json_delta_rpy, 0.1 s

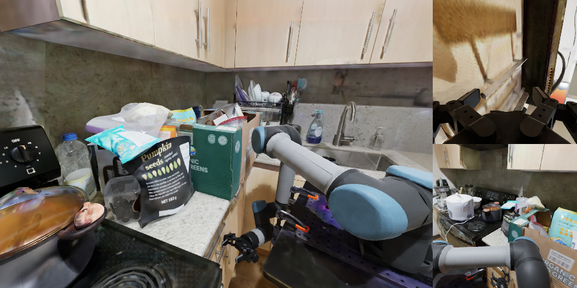R 454 90 246, 33 92 20, -94 32 8, 85. Camera 220 575 885, 50 -81 -31, -85 -53 1

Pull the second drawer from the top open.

{"arm": {"position": {"x": -0.4, "y": -1.2, "z": -0.3}}}
